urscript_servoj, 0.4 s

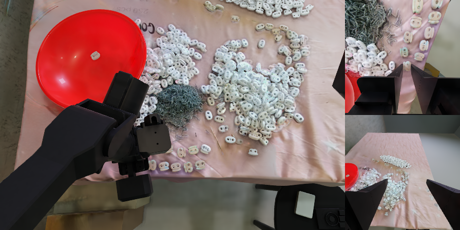R joints 1 69 75 -44 0 0, 352 -223 286, 78 1 -63, 2 -100 0, 86. L joints -20 92 53 -48 3 58, 251 130 27, 3 -8 -100, -98 -21 -1, 14. Camera 185 18 555, 27 7 -96, 2 -100 -7
servoj([0.0117, 1.2126, 1.3016, -0.7719, 0.0030, -0.0015]) # right
rq_move(0) # right
servoj([-0.3464, 1.6047, 0.9303, -0.8435, 0.0605, 1.0169]) # left
rq_move(214) # left

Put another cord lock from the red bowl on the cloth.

servoj([-0.3519, 1.6323, 0.9009, -0.7914, 0.0549, 1.0074]) # left
rq_move(235) # left
